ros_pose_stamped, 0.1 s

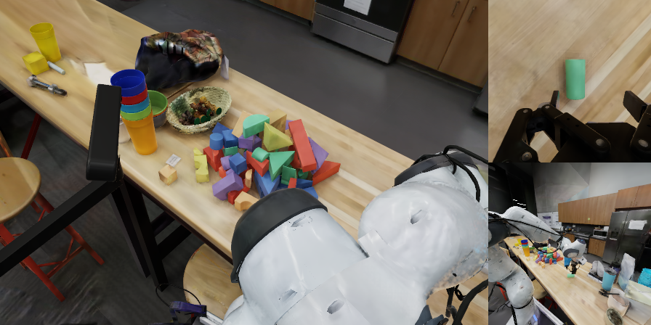R 374 -171 95, 14 27 -95, 82 50 27, 88. Camera -209 -19 875, 60 31 -73, 46 -89 1
pose: {position: {x: 0.3742, y: -0.1706, z: 0.0946}, orientation: {x: -0.473, y: -0.867, z: -0.157, w: 0.003}}
gripper: {position: 0.0878}

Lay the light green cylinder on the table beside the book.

pose: {position: {x: 0.3752, y: -0.1701, z: 0.0979}, orientation: {x: -0.473, y: -0.867, z: -0.153, w: 0.003}}
